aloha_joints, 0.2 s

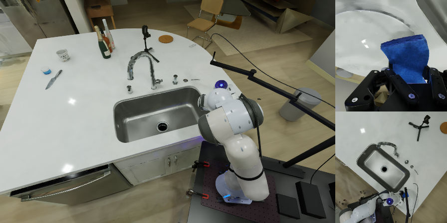R joints 16 28 -84 -143 27 170 19, 552 124 86, 49 -18 -85, 29 96 -3, 55. Camera -308 298 978, 58 17 -80, 27 -96 0
[0.280, 0.490, -1.471, -2.504, 0.476, 2.960, 0.324, 0.62]

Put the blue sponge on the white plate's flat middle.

[0.168, 0.433, -1.435, -2.516, 0.473, 3.003, 0.297, 0.17]
